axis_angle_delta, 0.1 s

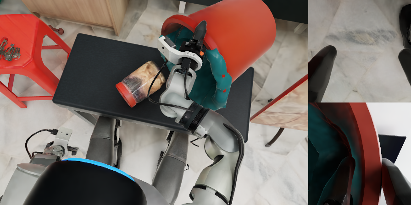R 459 -81 359, 99 -14 -5, 6 7 100, 25. L 89 323 -75, 25 21 -95, 3 -98 -21, 73. Camera 85 -55 845, 29 8 -95, 27 -96 0

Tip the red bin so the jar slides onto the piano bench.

right position: 0.5 -3.5 4.7; rotation: 0.85 0.16 -0.51 9.0; gripper: 0.0
left position: 0.0 0.0 0.0
